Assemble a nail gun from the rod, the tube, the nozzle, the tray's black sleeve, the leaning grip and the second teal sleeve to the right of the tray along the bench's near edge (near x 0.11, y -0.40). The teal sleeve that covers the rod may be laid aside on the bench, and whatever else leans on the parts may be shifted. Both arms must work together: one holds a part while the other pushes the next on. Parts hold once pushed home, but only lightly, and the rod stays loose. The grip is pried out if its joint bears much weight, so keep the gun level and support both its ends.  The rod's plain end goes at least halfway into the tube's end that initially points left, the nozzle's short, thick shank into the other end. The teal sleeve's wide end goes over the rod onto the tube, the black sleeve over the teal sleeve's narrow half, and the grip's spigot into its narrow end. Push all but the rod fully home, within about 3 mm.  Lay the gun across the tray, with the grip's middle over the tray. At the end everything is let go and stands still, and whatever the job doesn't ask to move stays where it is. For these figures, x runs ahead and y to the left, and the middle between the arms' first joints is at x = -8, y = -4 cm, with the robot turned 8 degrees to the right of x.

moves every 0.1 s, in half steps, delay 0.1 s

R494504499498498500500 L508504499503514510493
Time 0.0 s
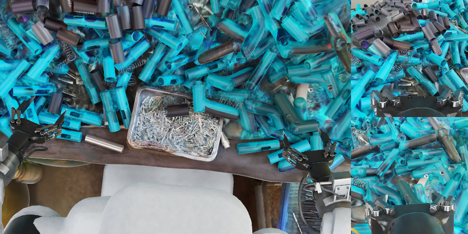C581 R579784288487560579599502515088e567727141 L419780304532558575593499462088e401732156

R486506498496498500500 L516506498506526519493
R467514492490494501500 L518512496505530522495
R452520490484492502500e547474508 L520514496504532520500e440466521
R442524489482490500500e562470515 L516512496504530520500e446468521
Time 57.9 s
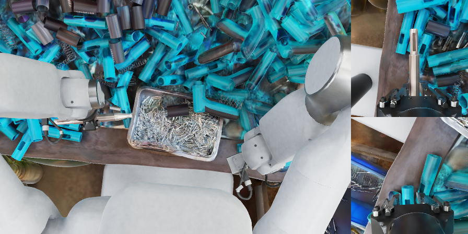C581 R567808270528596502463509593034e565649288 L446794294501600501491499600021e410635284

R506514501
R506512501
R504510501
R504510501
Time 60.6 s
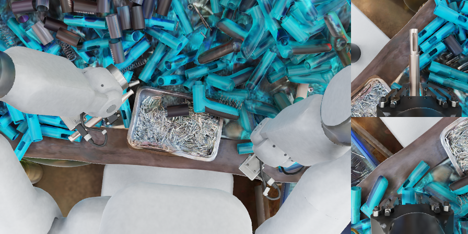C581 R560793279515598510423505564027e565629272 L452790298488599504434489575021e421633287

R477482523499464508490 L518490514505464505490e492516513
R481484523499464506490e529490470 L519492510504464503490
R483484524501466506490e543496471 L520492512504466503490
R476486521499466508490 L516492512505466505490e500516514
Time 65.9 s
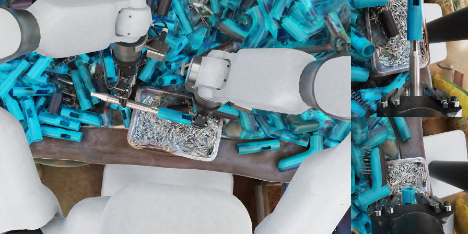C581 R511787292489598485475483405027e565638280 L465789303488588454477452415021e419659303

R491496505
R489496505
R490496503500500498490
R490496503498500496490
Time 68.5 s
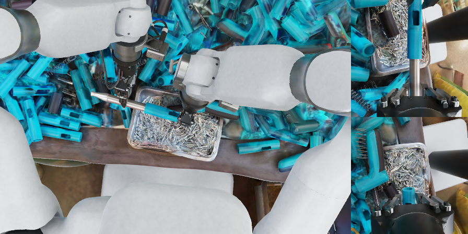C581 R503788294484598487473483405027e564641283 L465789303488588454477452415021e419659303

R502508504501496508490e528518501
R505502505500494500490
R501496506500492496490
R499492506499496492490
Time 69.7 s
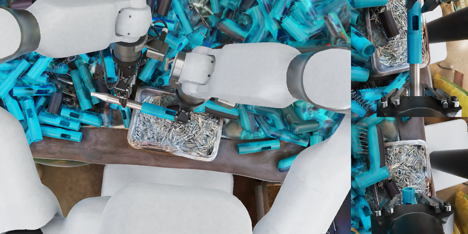C581 R501788295485598486475483405027e563642285 L465789303488588454477452415021e419659303

R488500503
R494500503
R494502503
R492502503
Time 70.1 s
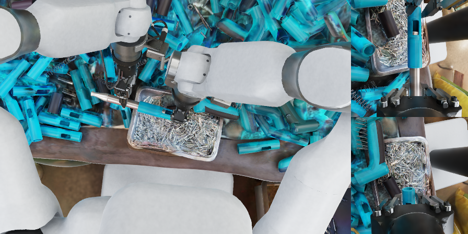C581 R499788295485598486475483405027e561643285 L465789303488588454477452415021e419659303

R488502503e503508506
R489500505e503508506
R488500503
R490500503
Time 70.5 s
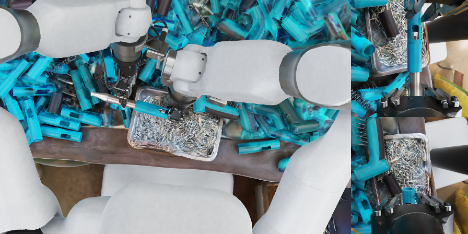C581 R496788296485598486475483405027e561644286 L465789303488588454477452415021e419659303

R490502503
R489502505
R488500503
R488500503
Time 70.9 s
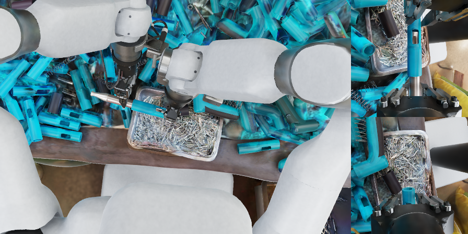C581 R494788296486598486474483405027e559644287 L465789303488588454477452415021e419659303

R488500503
R488502503
R488502503
R490500503 L504500498
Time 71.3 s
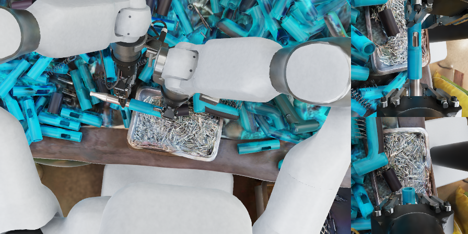C581 R493788297486598486474483405027e558645288 L464789303488588454477453415021e419659303

R500500500 L506498499
R500500500500500500490 L506498497
L506498499
L504498500
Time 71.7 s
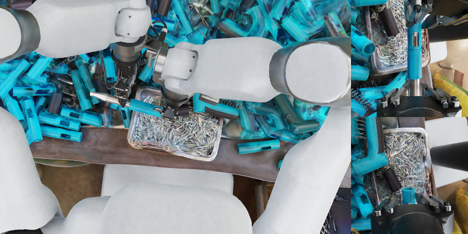C581 R493788297486598486474483405027e558645288 L464789303488588454477453415021e419659303

hold
hold
R496500500500500500520
R496500502500500500520
R496500502500500502517
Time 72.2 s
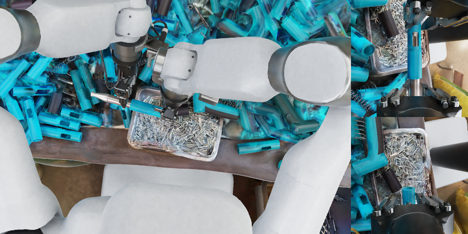C581 R493788297487598486474483405035e557645288 L465789303489588453477452415021e419659303

R502500500500500500505 L492504503
R504500498 L492504503
L494502503
hold
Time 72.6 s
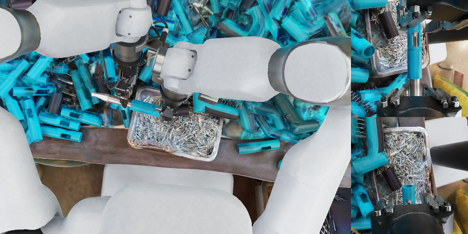C581 R492788297486598486474483405046e558644287 L465789303489588454477452415021e419659303

R511474507500498502500 L482500504
R522448515503494506500 L467498510500500502490
R538472528508484515500 L461498511
R550512526511474521500 L465498510502500502490e497482492
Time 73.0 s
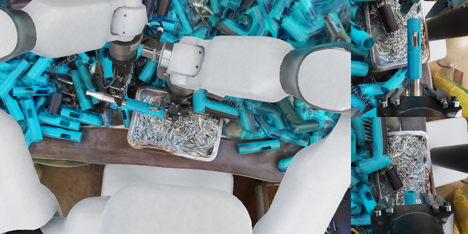C581 R495782299483598487480484403046e562642284 L461789304488588454477452415021e417658302

R537520510503486512500 L479498507e507482493
R529518507501488510500 L492498501
R528518515506482515500
R536520516506486513500
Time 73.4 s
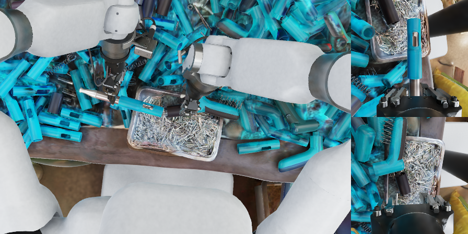C581 R503785303474596489496487401046e572644282 L457789305487588455477453415021e417656301

R521512507503492508500
R508516503501492506500e521522504
R500520502503490508500 Le512492501
R496520502503492508500 Le512492501
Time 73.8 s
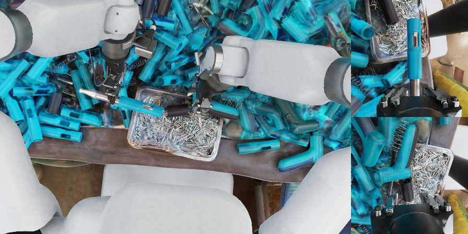C581 R506789304469594489505490401046e578648281 L458789305487588455477453415021e418656301

R498516502503494506500
R500514502501494506500
R502512502500496504500
R502512502502496504500
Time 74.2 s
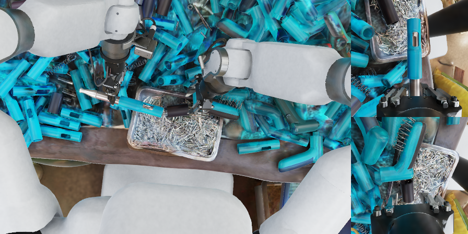C581 R506792304465593488510491401046e580651283 L457789305487588455477453415021e419655301

R500512502502496504500
R500512500500496504500
R500508502
hold
